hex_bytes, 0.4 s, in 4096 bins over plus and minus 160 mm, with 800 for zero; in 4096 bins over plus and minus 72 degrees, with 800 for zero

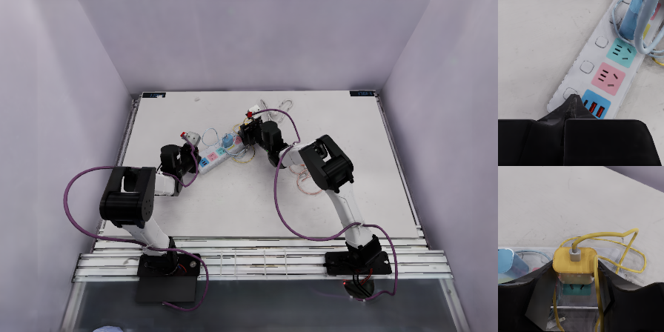R -41 886 704, -62 17 76, 78 1 63, 42. L -217 897 578, 33 43 84, 93 0 -37, 0. Camera 946, -2 86 51, 100 2 0

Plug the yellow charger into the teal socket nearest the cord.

7828007D2800845801FFF800800800800800800FFF
